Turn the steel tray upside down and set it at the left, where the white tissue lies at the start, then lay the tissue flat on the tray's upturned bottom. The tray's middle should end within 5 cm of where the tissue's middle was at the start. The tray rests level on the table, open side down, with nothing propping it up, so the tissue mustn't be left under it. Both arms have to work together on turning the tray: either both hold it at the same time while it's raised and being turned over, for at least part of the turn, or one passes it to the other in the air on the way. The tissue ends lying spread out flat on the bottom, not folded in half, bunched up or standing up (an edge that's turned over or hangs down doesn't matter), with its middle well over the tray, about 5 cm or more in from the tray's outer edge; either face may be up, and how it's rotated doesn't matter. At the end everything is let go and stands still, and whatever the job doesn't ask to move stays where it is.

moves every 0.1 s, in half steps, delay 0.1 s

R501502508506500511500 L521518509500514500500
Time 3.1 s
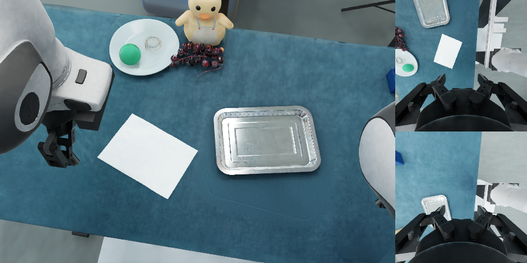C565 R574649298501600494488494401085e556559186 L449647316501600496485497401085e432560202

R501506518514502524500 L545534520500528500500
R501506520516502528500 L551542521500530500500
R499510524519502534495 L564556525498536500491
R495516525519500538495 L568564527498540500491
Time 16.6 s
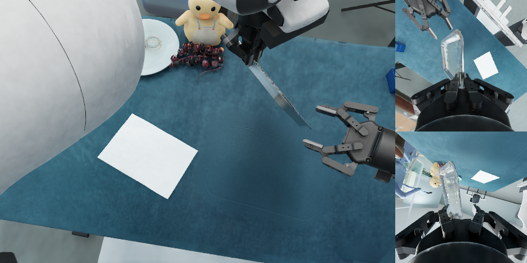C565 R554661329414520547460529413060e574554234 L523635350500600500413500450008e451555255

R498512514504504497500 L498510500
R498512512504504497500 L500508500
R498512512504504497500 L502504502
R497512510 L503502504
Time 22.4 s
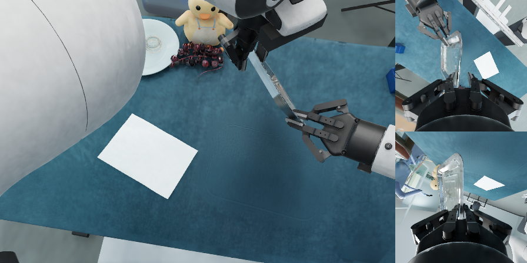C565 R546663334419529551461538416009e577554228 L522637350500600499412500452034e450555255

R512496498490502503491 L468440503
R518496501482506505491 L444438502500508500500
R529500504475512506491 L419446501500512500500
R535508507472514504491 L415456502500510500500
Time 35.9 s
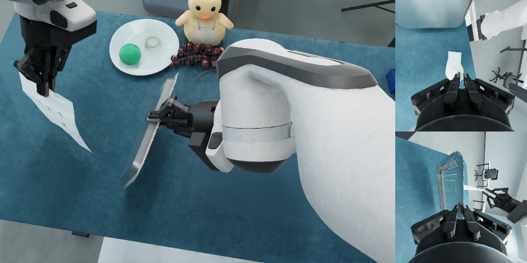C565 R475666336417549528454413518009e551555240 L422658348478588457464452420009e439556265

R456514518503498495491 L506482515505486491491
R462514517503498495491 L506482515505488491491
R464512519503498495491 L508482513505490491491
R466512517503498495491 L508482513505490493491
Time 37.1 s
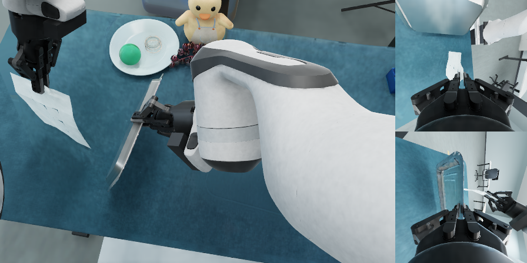C565 R468667336418550527454413518009e546556242 L421657350484588456473453416009e439557267

R486508514 L509488505
R489506510 L504492499
R493504505 L501494496
L501496494
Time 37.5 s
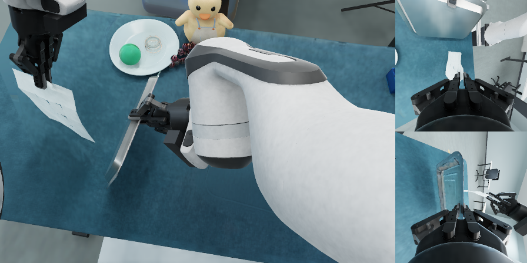C565 R466669338418550527452414517009e544557243 L422656351485589457472454415009e439557267

L501498494
R502496498 L501500494
R503496495 L499502494
R503496495 L499504494
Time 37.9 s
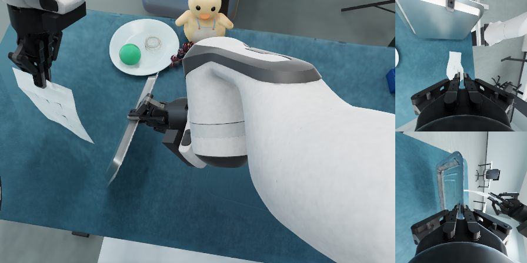C565 R466669338418550528452414517009e543557243 L422655351486589457471455416009e439557266

R503496495 L499504494
R503496495 L499504496
R503496495
R503496495
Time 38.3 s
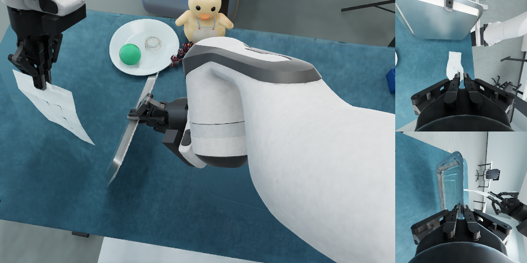C565 R466669338418550528452414517009e543557243 L422656350486589457471454416009e439557266

R503496495
R503496495 L499500504
R503498495 L499500504
R503498495 L499500504
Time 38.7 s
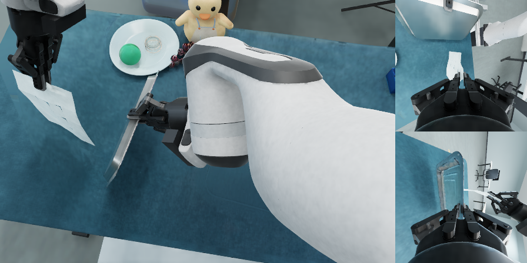C565 R466668338418550528453413516009e544557243 L422656350486589457471454416009e439557266

R503500495 L499502504
L499502504
hold
hold
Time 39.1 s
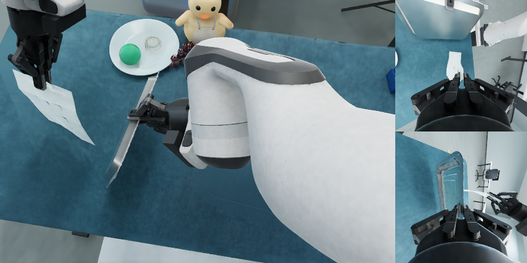C565 R466668338418550527453413517009e544557243 L422656350486589457471455416009e439557266

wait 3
R479520509
R458540516
R446552520
R450560521
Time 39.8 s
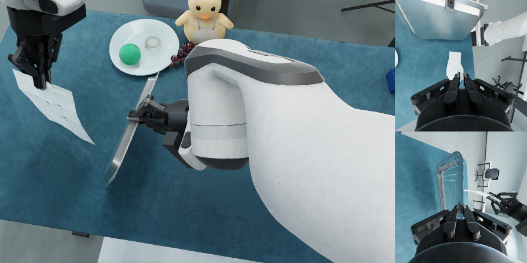C565 R464670338418549529453413517009e542558244 L422656350486589457471455416009e439557266

R460564520
R475554520
R480544517
R488528514500498500514
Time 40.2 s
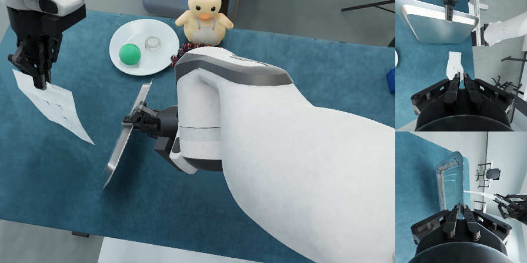C565 R462677338418551528452414517009e537560247 L422656350486589457471455416009e439557266

R494516513502498500506
R507520507500500500511
R521524503
R542538494500500500511
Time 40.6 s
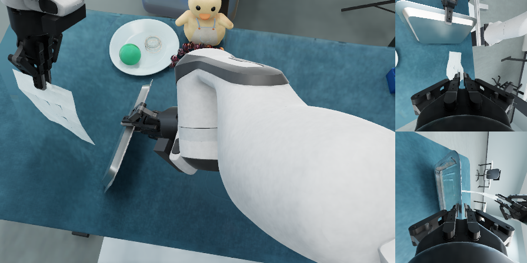C565 R462677339418550528452414516020e537561248 L422656350486589457471455416009e439557266

R561552485498500500507
R570566478498498500510
R573576475498498500505
R550560481
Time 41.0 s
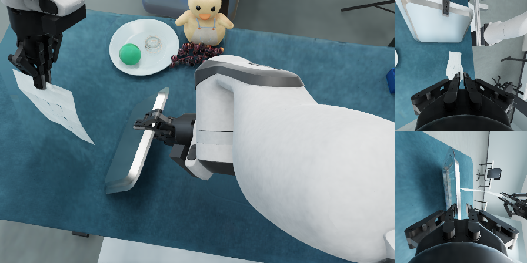C565 R471684336419551529452414516032e537561249 L422656350486589457471455416009e439557266

R542568484498498502506
R538576486498498502506
R527566490
R529580492
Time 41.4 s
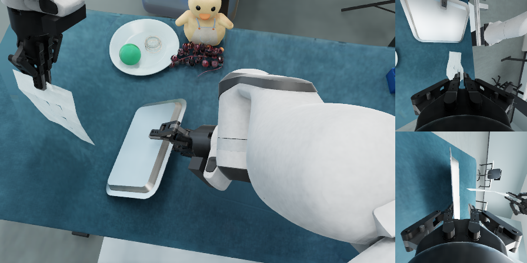C565 R478692334418550528452414516038e536563253 L422656350486589457471455416009e439557266

R527590492
R520578495
R516578496
R512574498
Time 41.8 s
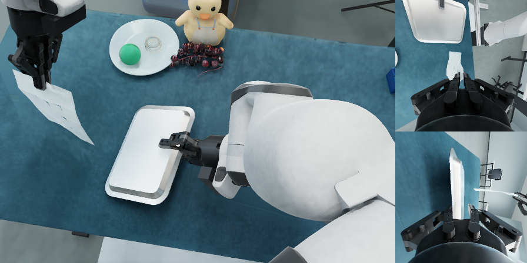C565 R482700332418550528452414516038e533566257 L422656350486589457471455416009e439557266

R506564501
R505558503e480536543
R505544505e489528536 L521498477
R507532505 L540500454
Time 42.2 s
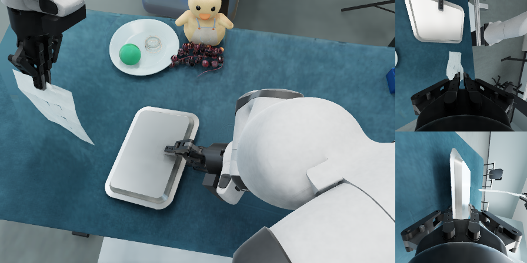C565 R484707331418551528452414516038e531569260 L422656350486589457471455416009e439557265

R507524505 L548500443
R512520500 L560498427
R516520496 L567494418
R517520492 L559494421
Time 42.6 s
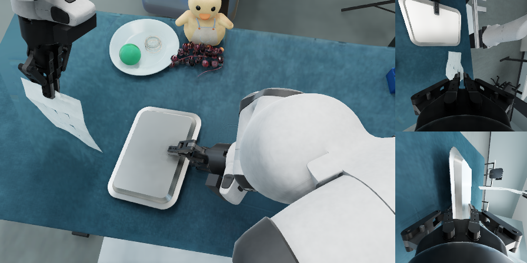C565 R485707332419550529452414516038e531570262 L429657344485588456471453417009e439555261

R528520484 L561494417
R537518479 L562494412
R539516478 L555496419
R559504472 L559498419
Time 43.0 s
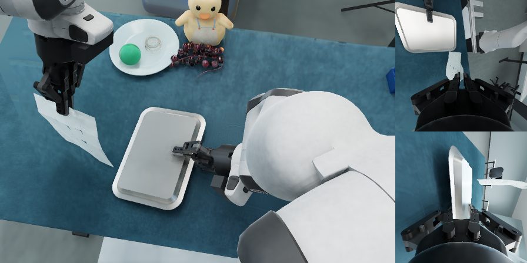C565 R489708331419550530452414516038e533570262 L437657334485588455471453417009e437553253

R572492466496494501500 L559498419
R578482463496496501500 L559498421
R583470458 L563498418504496497491
R581462456499496504500 L565498418504496497491
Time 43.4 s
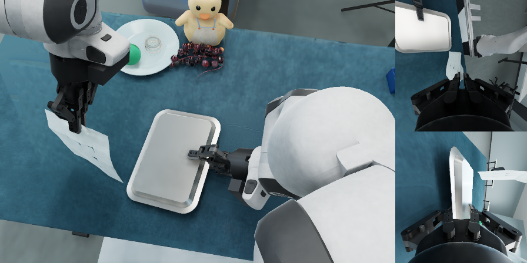C565 R500707329420552530451414517038e537568262 L444657325483588456470453417009e435552245

R572458455499494504500 L564500422503496495491
R552468464497494505500 L550498438503496495491
R542470468497494505500 L543498445503494495491
R534474471496494503500 L537498450503494495491
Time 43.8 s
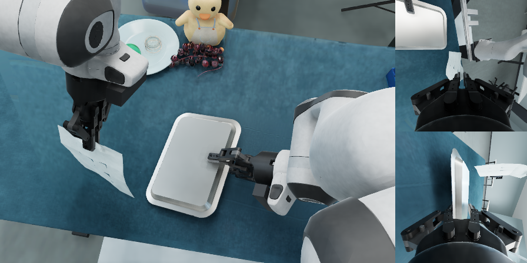C565 R510702325419551530452414516038e544563258 L450657317483588456470453417009e434552239

R532478471496494503500 L536500455503494495491
R531482473496496503500 L534500457503496495491
R527484476496496503500 L533500461503496495491
R525488478494496501500 L529498466501496496491
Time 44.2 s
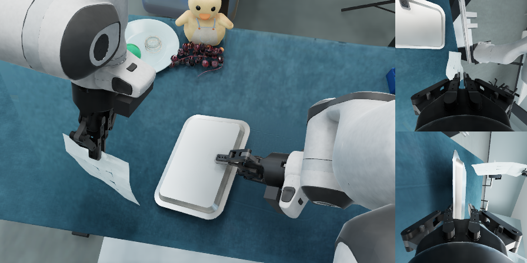C565 R514699323419550530452413515038e548561256 L453657313483589457470454417009e433552236

R522490481494496501500 L528498468501494496491
R522490483494496501500 L526498468502494498491
R522492483494496501500 L526498468502494498491
R520494483494496501500 L524498470
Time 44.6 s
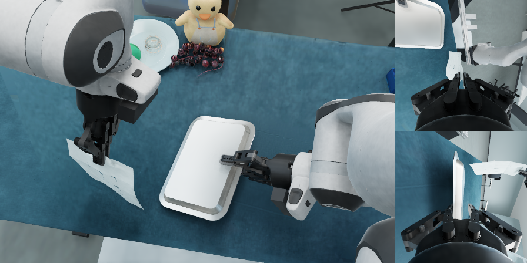C565 R516697322419550530453413514038e550560254 L455657311483589457471454416009e432552234

R516498486494498501500 L523498475
R512500486494498501500 L519498477
R508502487494496499500 L516498482
R506504487494496499500 L516498482
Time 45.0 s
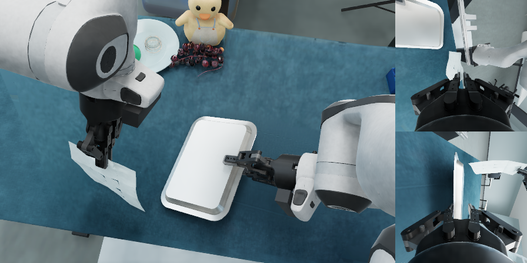C565 R517696322418549531453413515038e552559253 L456657310483589457471454416009e432552233

R507504489494496499500 L516498484
R507504489494496499500 L516498484
R507504491494498499500 L512498484
R505502495 L507498489
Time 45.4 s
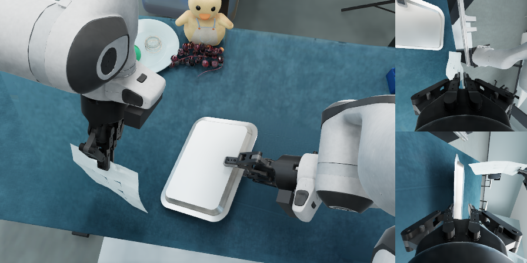C565 R518697320418550529452413515038e552559253 L458657308485589457472454416009e432552232

L503500493
L500500500
hold
hold
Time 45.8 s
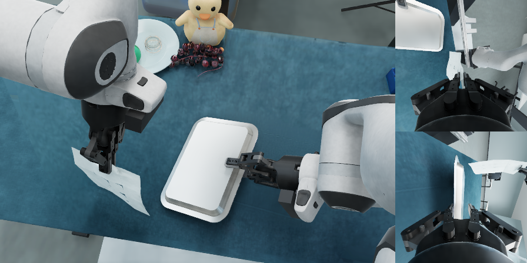C565 R518697320418550528453413516038e552559253 L458657307486589457472455415009e431552230

hold
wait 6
R484500504500500500509
R471498508500500500509
R450504515500500500516
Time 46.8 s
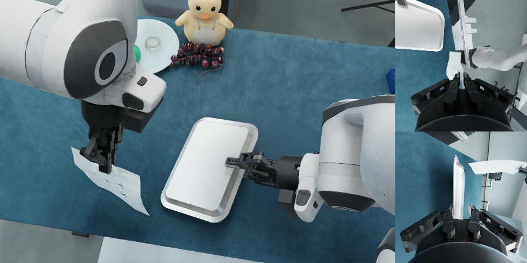C565 R518697320418551527452414516047e552559252 L458657307486589457472455415009e431552230

R435508523500502500509
R418520534500502498515
R409532539499502496508
R428536536499502494506
